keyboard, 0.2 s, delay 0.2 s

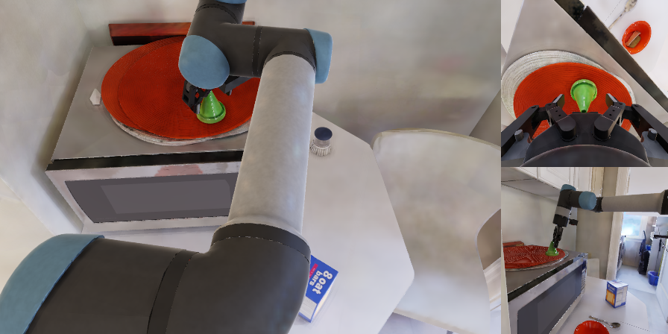R -91 544 627, -17 97 17, -73 -1 -68, 85. Camera 912, 0 78 62, 100 1 0

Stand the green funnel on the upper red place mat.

> d2 r10 s6
